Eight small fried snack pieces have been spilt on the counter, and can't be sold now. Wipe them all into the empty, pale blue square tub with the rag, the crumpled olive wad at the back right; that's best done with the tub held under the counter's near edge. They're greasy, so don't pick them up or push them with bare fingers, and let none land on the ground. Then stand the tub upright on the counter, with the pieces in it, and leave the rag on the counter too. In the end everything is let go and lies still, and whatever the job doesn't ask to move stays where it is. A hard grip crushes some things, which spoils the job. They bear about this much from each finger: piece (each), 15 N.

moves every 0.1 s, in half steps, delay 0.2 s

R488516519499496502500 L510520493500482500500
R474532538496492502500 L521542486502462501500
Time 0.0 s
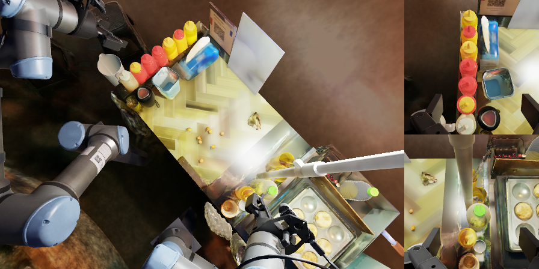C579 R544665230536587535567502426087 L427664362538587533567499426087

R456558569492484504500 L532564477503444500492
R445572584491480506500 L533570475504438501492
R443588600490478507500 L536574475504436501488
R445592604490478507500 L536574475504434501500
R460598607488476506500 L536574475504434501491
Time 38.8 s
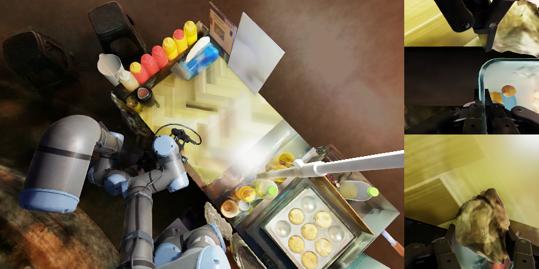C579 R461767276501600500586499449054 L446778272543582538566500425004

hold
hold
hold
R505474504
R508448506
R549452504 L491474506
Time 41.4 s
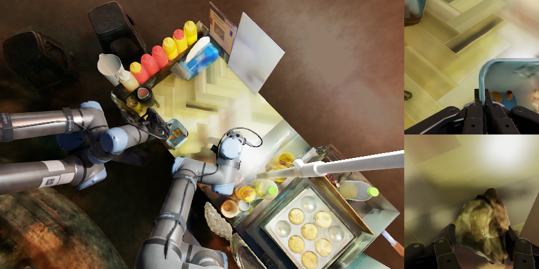C579 R519768274500600500586500449054 L458739307543582537566499425004

hold
hold
R500500500500500500526 L499502502500500500530
R500500500500500500526 L499502502500500500530
R500498500500500500526 L497500500500500500530
R500498500500500500519 L500498500500500500517
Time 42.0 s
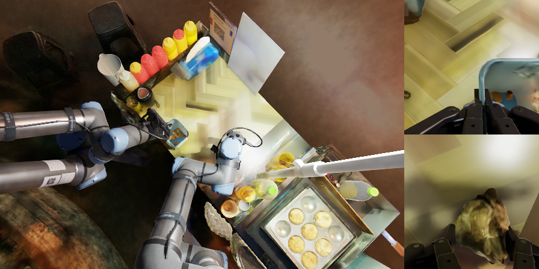C579 R518768274500600500586500449057 L458740307543582537566499425010

R500478500500500500507 L493482492
R502458501 L485466486
R500422503 L472434474
R500404503 L465418469
R500402503 L465416469
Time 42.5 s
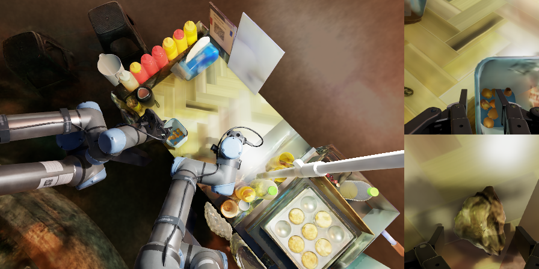C579 R518763274500600500586499449079 L456736305543582537566499425034

R500418503 L471428476
R500454500 L484460485
R500478500 L495480494
hold
hold
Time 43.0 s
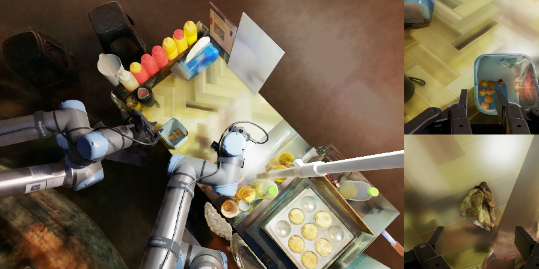C579 R518747274500600500586500449079 L449722300543582537566499425034

hold
hold
hold
hold
hold
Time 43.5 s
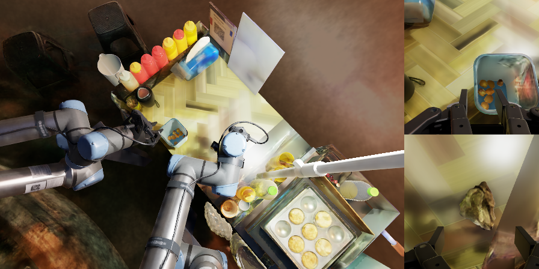C579 R518746274500600500586500449079 L450722300543582537566499425034

hold
hold
hold
hold
hold
